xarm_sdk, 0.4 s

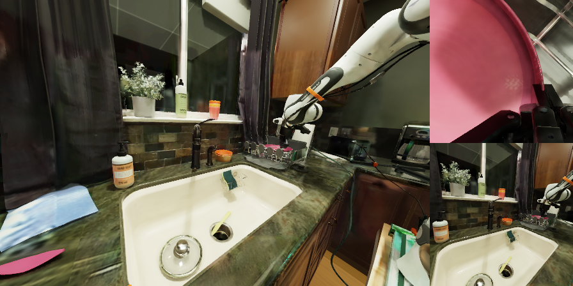R 560 -221 112, 19 -20 -96, -67 69 -28, 3. Camera 118 598 305, 81 -54 -21, -54 -84 6
arm.set_servo_cartesian([559.7, -221.2, 112.0, -164.0, 0.0, -135.5])
arm.set_gripper_position(32)

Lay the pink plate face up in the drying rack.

arm.set_servo_cartesian([555.5, -221.8, 106.4, -163.5, -0.5, -136.2])
arm.set_gripper_position(0)
